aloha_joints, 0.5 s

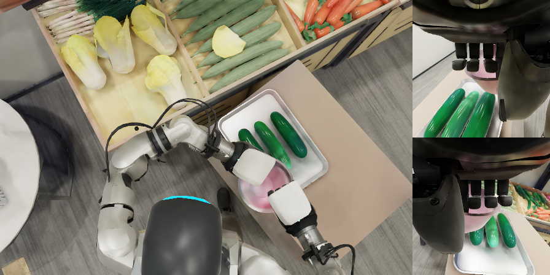R joints 83 -62 -36 -38 -58 -13 -32, 121 -220 445, 2 30 -95, 79 58 20, 6, tips -54 92 173, -59 113 175, -53 90 120, -71 98 115, -89 105 108. L joints -78 19 -58 22 57 -59 -3, 207 -127 442, -9 -16 -98, 48 86 -19, 4, tips -26 -89 178, -26 -112 182, -30 -90 129, -51 -94 125, -70 -100 123. Camera 105 -25 1346, 20 2 -98, 9 -100 0
[-1.359, 0.332, -1.009, 0.390, 0.991, -1.037, -0.049, 0.04, -0.026, -0.089, 0.178, -0.026, -0.112, 0.182, -0.030, -0.090, 0.129, -0.051, -0.094, 0.125, -0.070, -0.100, 0.123, 1.454, -1.088, -0.635, -0.661, -1.020, -0.219, -0.564, 0.06, -0.054, 0.092, 0.173, -0.059, 0.113, 0.175, -0.053, 0.090, 0.120, -0.071, 0.098, 0.115, -0.089, 0.105, 0.108]

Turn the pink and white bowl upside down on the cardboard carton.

[-1.358, 0.332, -1.009, 0.390, 0.991, -1.036, -0.045, 0.14, -0.026, -0.089, 0.178, -0.027, -0.114, 0.183, -0.030, -0.090, 0.129, -0.051, -0.094, 0.125, -0.070, -0.100, 0.123, 1.455, -1.089, -0.631, -0.663, -1.034, -0.219, -0.550, 0.00, -0.054, 0.091, 0.173, -0.059, 0.113, 0.175, -0.053, 0.090, 0.120, -0.071, 0.098, 0.115, -0.089, 0.105, 0.108]
